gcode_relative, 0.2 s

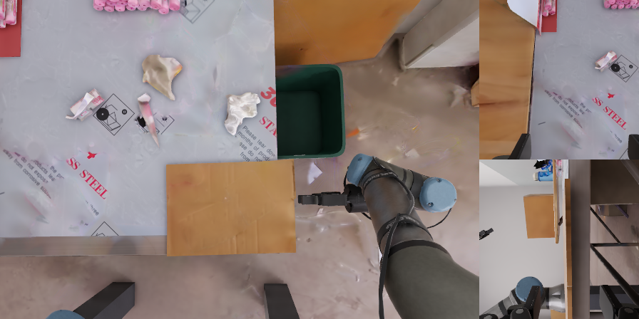R 401 -342 467, -3 100 0, -1 0 -100, 58. L 377 377 875, 47 1 -88, 2 -100 0, 88. Camera 448 -206 1320, 7 3 -100, 0 -100 -3

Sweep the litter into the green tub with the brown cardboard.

T1 G91 G1 X0.2 Y20.9 Z0.2 A0.1 B-0.2 C0.5 S32.5
